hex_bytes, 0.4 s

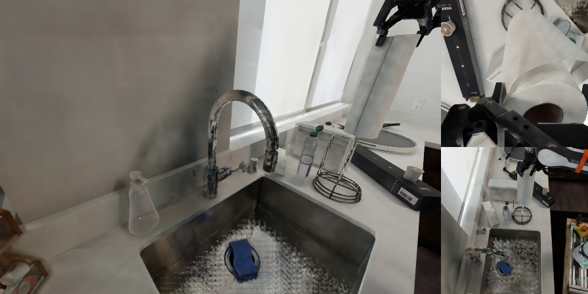R 478 -65 559, 4 98 17, -99 2 12, 86. Camera 434, 2 42 91, 100 -5 0

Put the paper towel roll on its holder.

893801AE27F78007FC7C9
